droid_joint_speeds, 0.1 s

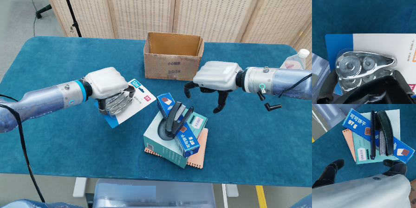R joints 26 -49 58 -116 -28 -12 -62, 335 -116 222, -14 10 -98, 55 84 1, 74, tips 10 83 128, 3 143 142, -8 83 87, -26 81 81, -40 82 67. L joints -47 -50 -14 -124 63 38 41, 347 135 173, -18 -21 -96, 68 -73 3, 82, tips 19 85 124, 32 154 135, 33 87 88, 41 86 64, 54 83 51. Camera 0 0 697, 56 2 -83, 6 -100 1

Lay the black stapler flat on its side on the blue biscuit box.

[-0.57, 0.13, 0.41, 0.07, 0.09, -0.23, -0.04, 0.23, 0.000, 0.000, 0.000, 0.000, 0.000, 0.000, 0.000, 0.000, 0.000, 0.000, 0.000, 0.000, 0.000, 0.000, 0.000, -0.43, 0.01, -0.13, -0.01, -0.34, -0.19, 0.00, 0.63, 0.000, 0.000, 0.000, 0.000, 0.000, 0.000, 0.000, 0.000, 0.000, 0.000, 0.000, 0.000, 0.000, 0.000, 0.000]
